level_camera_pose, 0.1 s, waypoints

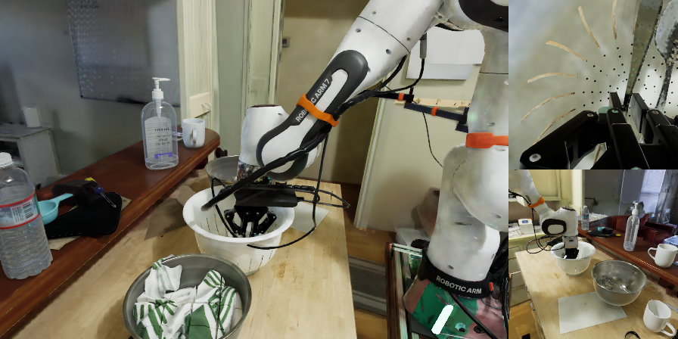R 1 456 614, -7 99 -10, -98 -9 -18, 18. Camera 511, 2 38 92, 100 -5 0
R500614403493599490402491482018

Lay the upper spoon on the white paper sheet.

R500614403492599490402491482000
